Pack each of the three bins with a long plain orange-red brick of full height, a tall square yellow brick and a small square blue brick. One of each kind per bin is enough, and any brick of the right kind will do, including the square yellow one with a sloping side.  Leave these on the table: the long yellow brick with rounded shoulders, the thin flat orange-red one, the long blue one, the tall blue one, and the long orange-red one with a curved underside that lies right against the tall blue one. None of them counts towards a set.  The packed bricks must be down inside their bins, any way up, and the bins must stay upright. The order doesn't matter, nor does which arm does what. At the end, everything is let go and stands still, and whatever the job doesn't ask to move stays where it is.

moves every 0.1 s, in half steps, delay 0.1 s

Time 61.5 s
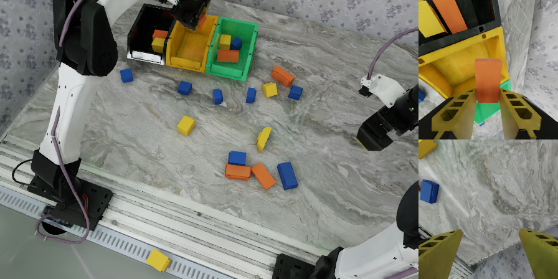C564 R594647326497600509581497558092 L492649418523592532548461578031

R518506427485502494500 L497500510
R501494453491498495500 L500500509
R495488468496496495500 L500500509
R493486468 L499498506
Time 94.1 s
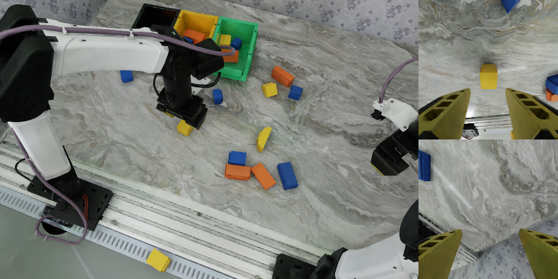C564 R598648314501600500582499557092 L481664345499600498588500452054

L508538507500502500500
L503538502
L502538501
L499538502499500502500
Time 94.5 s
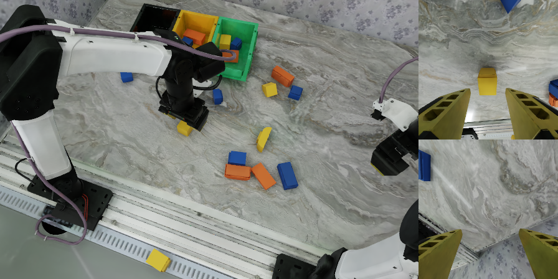C564 R598648314501600500582499557092 L481667345499600498588500452054

L497538501
L501534503
L501528503
L504522505
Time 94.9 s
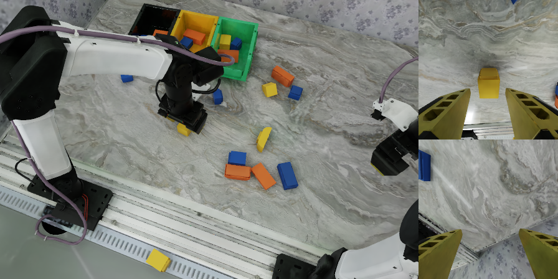C564 R598648314501600500582499557092 L480670345499600498588500452054

L504522505
L503522504
L503522504
L501518503
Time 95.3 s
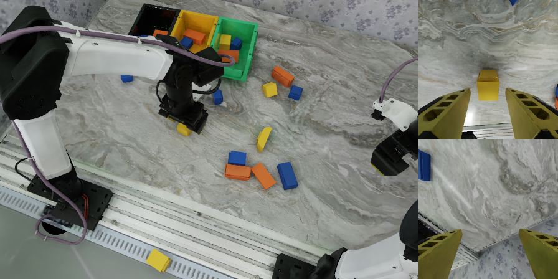C564 R598648314501600500582499557092 L481671345499600498588500452055

L501510503
L502504501
L502500501
hold
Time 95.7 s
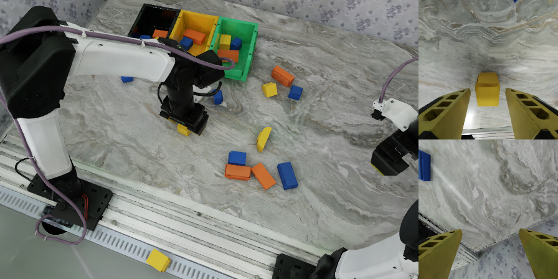C564 R598648314501600500582499557092 L481672345499600498588500452055

hold
L498500499499500502464
L498500499499500502464
L498500499499500502481
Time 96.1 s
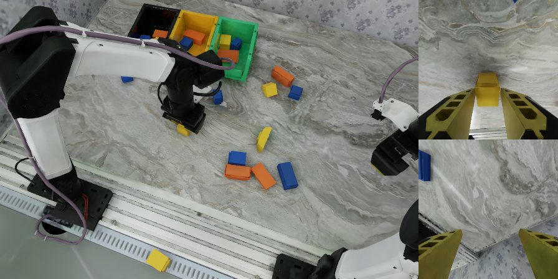C564 R598648314501600500582499557092 L481672345499600498588500452034

L497498501499500502489
L498498499499500502489
L498500499499500502489
L491488495497500505490
L483476490495500509490
L481434494494502510490
L483394502495506509490
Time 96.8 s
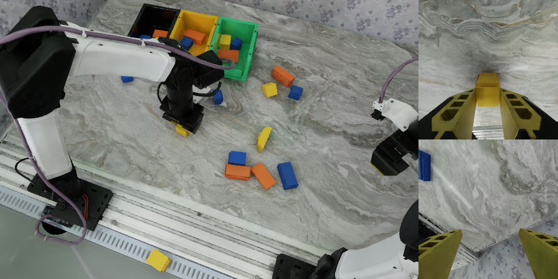C564 R598648314501600500582499557092 L480671345496600496587502452031

L499364555505532498490
L503354596515556490490
L507384644526582487490
L506424669534600489490
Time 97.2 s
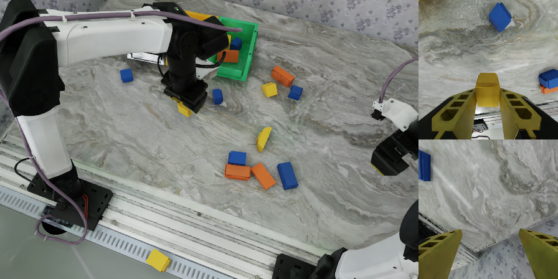C564 R598648314501600500582499557092 L483654355501600500579499439031

L505470675537612500490
L509494680537618507490
L517496686543622508490
L524484695550622505490
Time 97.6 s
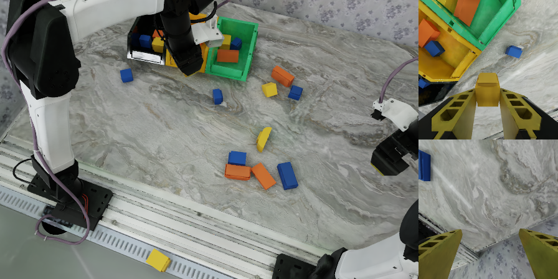C564 R598648314501600500582499557092 L483650381506599510542507409031

L524476674550610505490
L522474652547596506490
L519476598535566503490
L515478559525542500490
